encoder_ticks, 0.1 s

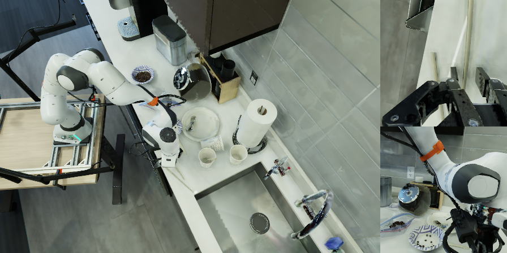R joints 9 31 -36 -113 24 137 12, 552 -260 19, -2 -1 -100, 80 60 -2, 30. Camera 625 -707 1307, 2 46 -89, 100 -6 0
2152,2398,1639,764,2321,3605,2187,30

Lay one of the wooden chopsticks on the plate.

2129,2409,1660,768,2346,3616,2154,30
